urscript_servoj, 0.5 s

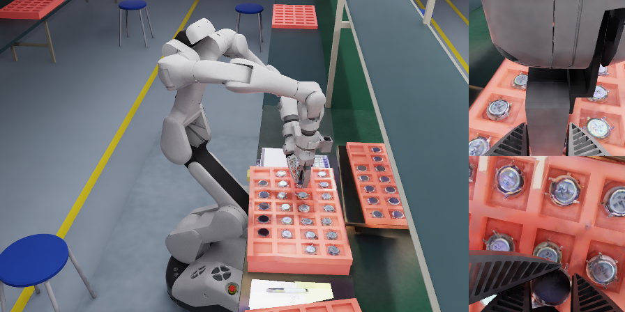R joints 39 -11 -129 -70 136 -65 -10, 362 -50 160, -3 4 -100, 64 -77 -5, 41. L joints 55 45 34 -132 -53 56 7, 356 -44 165, 51 -61 -60, -77 -64 0, 39. Base. Head 0 55. Camera 868 -1489 1309, -41 72 -56, 87 50 0
servoj([0.6786, -0.1919, -2.2496, -1.2252, 2.3699, -1.1348, -0.1682]) # right
rq_move(168) # right
servoj([0.9594, 0.7816, 0.5922, -2.2990, -0.9273, 0.9850, 0.1214]) # left
rq_move(171) # left
set_base([0.000, 0.000, 0.0000])
set_head([0.0000, 0.9642])

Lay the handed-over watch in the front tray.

rq_move(178) # right
servoj([0.9595, 0.7813, 0.5924, -2.2991, -0.9273, 0.9851, 0.1227]) # left
rq_move(137) # left
set_base([0.000, 0.000, 0.0003])
set_head([0.0000, 0.9625])
